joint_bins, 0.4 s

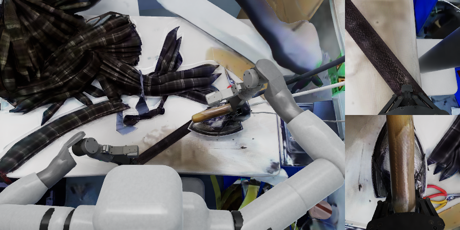R joints 89 57 -97 -90 11 13 79, 419 -266 149, -6 16 -99, 96 29 -1, 38. L joints -1 62 36 -120 -13 30 -54, 218 118 14, -10 -60 -80, -99 -2 13, 0. Camera 55 -45 1156, 32 1 -95, 1 -100 0

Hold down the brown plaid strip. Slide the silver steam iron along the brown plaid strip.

137 110 108 151 135 114 121 0 128 128 128 128 128 128 128 0
